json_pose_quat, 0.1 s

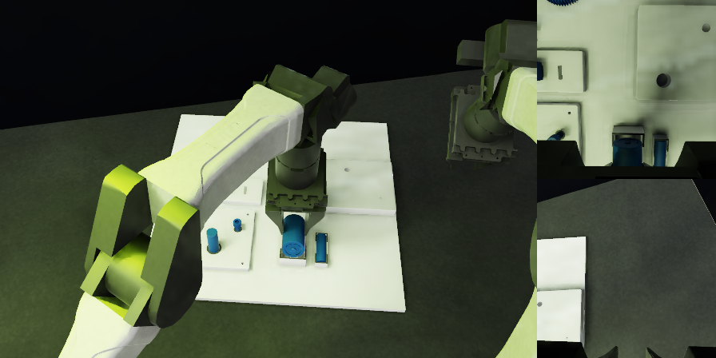R 369 -374 109, 53 -18 -83, -32 -95 0, 30. L 342 -111 55, 21 -4 -98, -25 -97 -1, 29. Camera -131 12 717, 65 -12 -75, -19 -98 0
{"right": {"position": [0.369, -0.374, 0.109], "rotation": [0.047, 0.942, -0.157, 0.291], "gripper": 0.030}, "left": {"position": [0.342, -0.111, 0.055], "rotation": [0.009, 0.987, -0.124, 0.106], "gripper": 0.029}}

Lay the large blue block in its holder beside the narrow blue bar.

{"left": {"position": [0.346, -0.113, 0.047], "rotation": [0.013, 0.986, -0.124, 0.109], "gripper": 0.000}}
